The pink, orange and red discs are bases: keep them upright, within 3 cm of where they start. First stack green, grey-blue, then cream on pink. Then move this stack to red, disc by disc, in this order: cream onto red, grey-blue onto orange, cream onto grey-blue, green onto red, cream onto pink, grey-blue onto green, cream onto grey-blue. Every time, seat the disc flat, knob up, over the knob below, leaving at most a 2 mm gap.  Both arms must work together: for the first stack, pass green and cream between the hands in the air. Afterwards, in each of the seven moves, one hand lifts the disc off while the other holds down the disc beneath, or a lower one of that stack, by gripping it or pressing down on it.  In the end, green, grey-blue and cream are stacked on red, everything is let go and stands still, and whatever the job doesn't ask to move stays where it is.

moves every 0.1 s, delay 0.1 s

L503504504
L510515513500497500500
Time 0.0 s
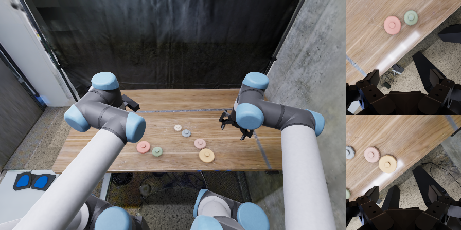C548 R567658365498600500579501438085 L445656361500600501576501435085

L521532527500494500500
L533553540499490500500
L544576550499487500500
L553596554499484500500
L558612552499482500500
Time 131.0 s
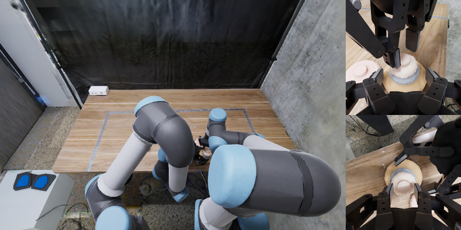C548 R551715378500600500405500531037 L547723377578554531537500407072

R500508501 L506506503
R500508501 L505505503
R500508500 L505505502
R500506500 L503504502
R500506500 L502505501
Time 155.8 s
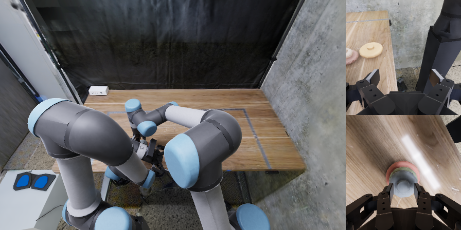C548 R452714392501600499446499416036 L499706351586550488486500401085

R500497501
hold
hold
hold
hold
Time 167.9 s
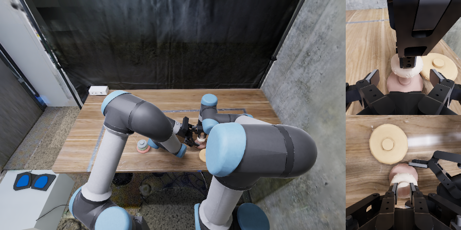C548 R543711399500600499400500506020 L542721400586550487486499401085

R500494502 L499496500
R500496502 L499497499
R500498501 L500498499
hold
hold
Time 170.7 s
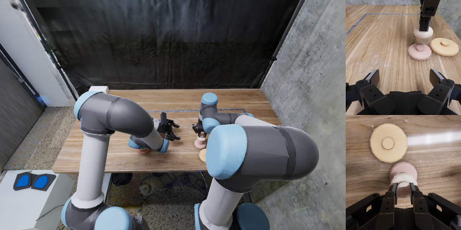C548 R543710399500600500400500507020 L507717411586551508509499400085

L401486506501481500500
L372484498501475500500
L351482485501469499500
L376484485501474499500
L363483471501471499500
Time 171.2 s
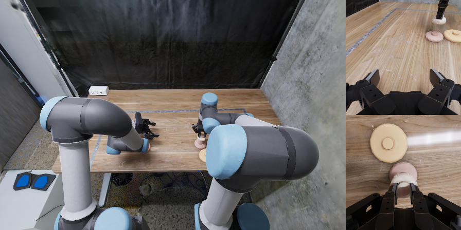C548 R543710399500600500400500507020 L471713412581551529534500406085

L401487475500478500500
L392486464500476500500
L390486455500474500500
L390486448501473500500
L402487447501475500500
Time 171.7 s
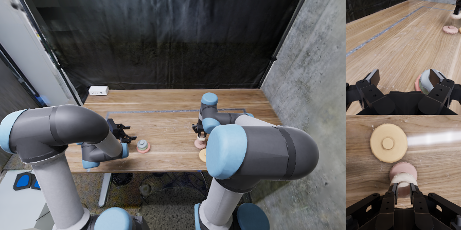C548 R543710399500600500400500507020 L436709403571551549557499418085

L425489455501480500500
L451492468501486500500
L472494480501492500500
L486496489501496500500
L493496494
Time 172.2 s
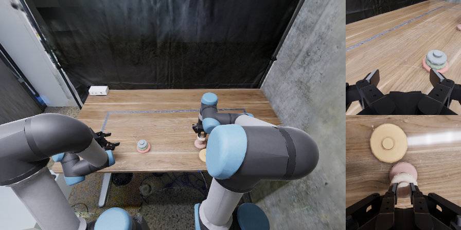C548 R543710399500600500400500507020 L415707391560550562572500431085

L497497497
L498497498
L499497498
L499498499
hold
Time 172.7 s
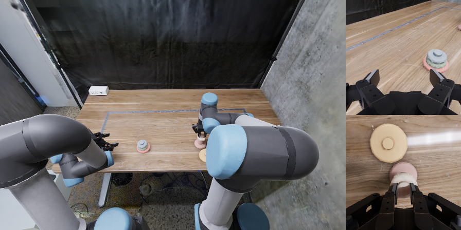C548 R543710399500600500400500507020 L414706390559550563573500431085

hold
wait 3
R492499503500498500490
R468497510500492500490
R432495518500484500490
R389493523500476500490
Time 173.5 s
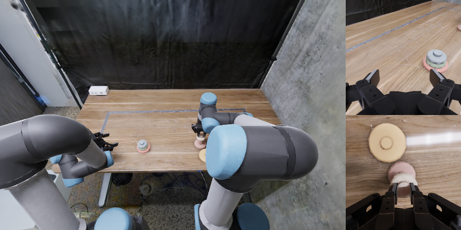C548 R540709400500600500400500505020 L414706390559550563573500431085

R401495519500479500490
R370495513500473500490
R400497507500480500490
R370498497500475500490
R400499494500481500490
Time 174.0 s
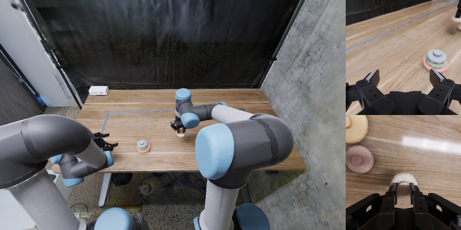C548 R509707405500600500402500481020 L414706390559550563573500431085

R373500482500476500490
R359501469500474500490
R385502472500479500490
R387503465500479500490
R411503468500484500490
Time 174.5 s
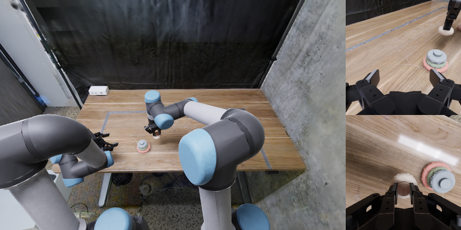C548 R472707399500600500409500458020 L414706390559550563573500431085

R437503476500489500490
R461502484500493500490
R479502491500496500490
R490502496
R495502498
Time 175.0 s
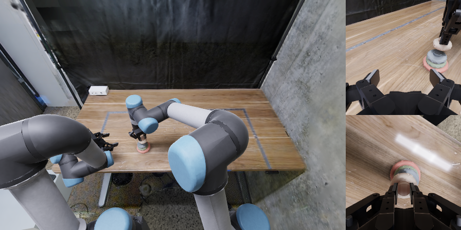C548 R454707392500600500415500448020 L414706390559550563573500431085

R497501500
hold
hold
hold
hold
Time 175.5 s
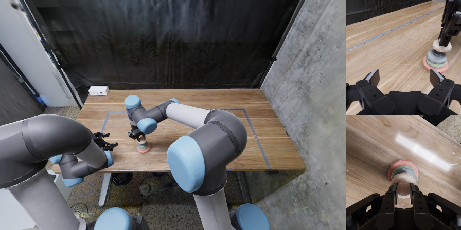C548 R453708392500600500415500447020 L414706390559550563573500431085

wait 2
R499505501
R498509501
R498511501
R498512501
R498512501
R499512500
R500511499
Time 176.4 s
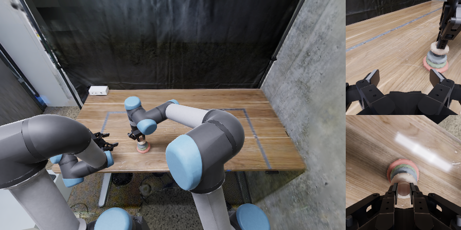C548 R452710393500600500415500447020 L414706390559550563573500431085

R500510499
R500509498500499500490
R500509498500498499490
R501507498500496499490
R501506498500495499490
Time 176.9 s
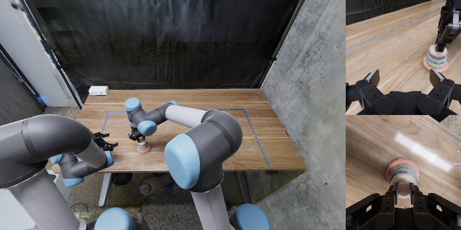C548 R452713393500600500416500446020 L414706390559550563573500431085

R501505498500494500517
R501504498500494500517
R501503499499495500517
R501503499499497500517
R501498499499498500516
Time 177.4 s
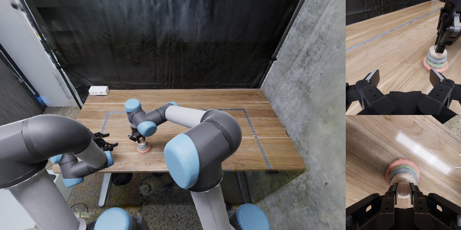C548 R452714393500600500419500442028 L414706390559550563573500431085

R501493499
R501482500
R501472500
R500462501
R500457501
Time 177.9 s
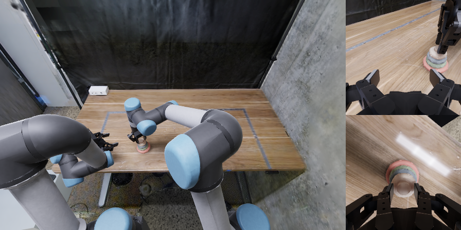C548 R452711392500600499420500440036 L414706390559550563573500431085

R500460501
R500464501
R500474501
R500482501
R501488501
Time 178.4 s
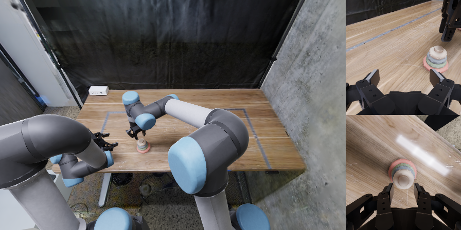C548 R452702392500600499420500440036 L414706390559550563573500431085

R501491501
R501493501
R500494501
R500496501
hold
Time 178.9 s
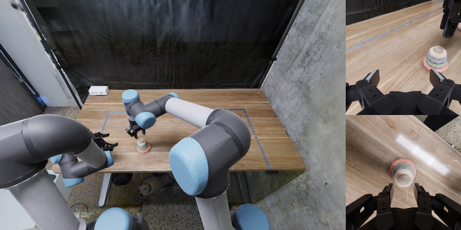C548 R452699392500600499420500440036 L414706390559550563573500431085

hold
hold
hold
hold
hold
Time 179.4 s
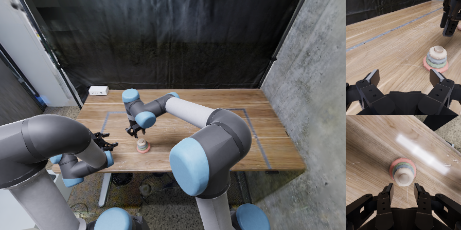C548 R452699393500600500420500441036 L414706390559550563573500431085

hold
hold
hold
hold
hold
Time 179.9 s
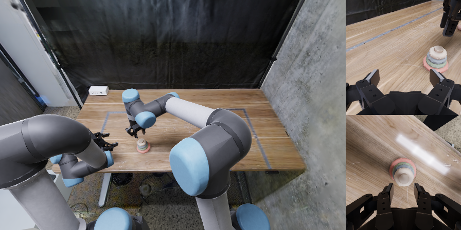C548 R452699393500600500420500441036 L414706390559550563573500431085

hold
hold
hold
hold
hold
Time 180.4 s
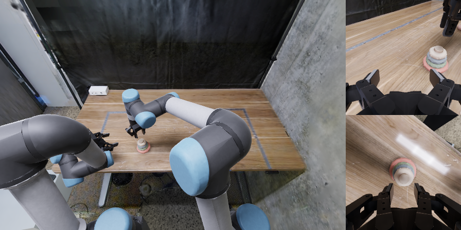C548 R452699393500600500420500441036 L414706390559550563573500431085

done
